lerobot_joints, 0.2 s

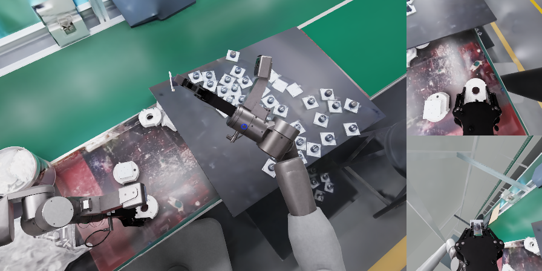R joints -5 28 6 -107 91 39 25, 459 -157 297, 61 75 27, 51 -10 -86, 19. L joints -78 47 117 -123 -54 31 -8, 248 8 36, -1 -57 -82, -100 1 0, 57. Camera 126 -125 785, 37 -10 -93, -23 -97 1
{"right_j1.pos": -5.4, "right_j2.pos": 27.6, "right_j3.pos": 5.9, "right_j4.pos": -106.6, "right_j5.pos": 90.8, "right_j6.pos": 38.8, "right_j7.pos": 25.2, "right_grip.pos": 27, "left_j1.pos": -78.4, "left_j2.pos": 47.2, "left_j3.pos": 116.9, "left_j4.pos": -123.0, "left_j5.pos": -54.1, "left_j6.pos": 31.1, "left_j7.pos": -7.8, "left_grip.pos": 81}

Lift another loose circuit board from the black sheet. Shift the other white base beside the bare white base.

{"right_j1.pos": -4.7, "right_j2.pos": 25.8, "right_j3.pos": 5.1, "right_j4.pos": -106.9, "right_j5.pos": 91.6, "right_j6.pos": 38.0, "right_j7.pos": 23.9, "right_grip.pos": 0, "left_j1.pos": -78.0, "left_j2.pos": 47.0, "left_j3.pos": 116.9, "left_j4.pos": -122.7, "left_j5.pos": -53.9, "left_j6.pos": 30.8, "left_j7.pos": -7.5, "left_grip.pos": 23}
